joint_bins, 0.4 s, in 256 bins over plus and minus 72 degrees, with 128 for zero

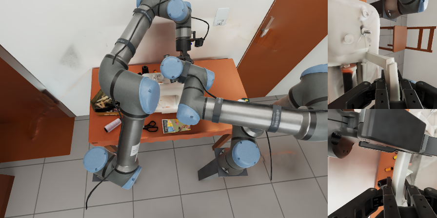R joints -18 -80 -110 -69 52 145, 417 -11 345, 63 -5 -77, -76 -24 -61, 20. L joints -116 -126 -45 -143 70 67, 386 -81 336, -74 -2 -67, -67 -7 74, 19. Camera -166 40 1037, 45 -2 -89, -4 -100 0

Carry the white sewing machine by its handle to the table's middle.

128 128 127 129 128 128 0 128 128 127 129 128 128 1
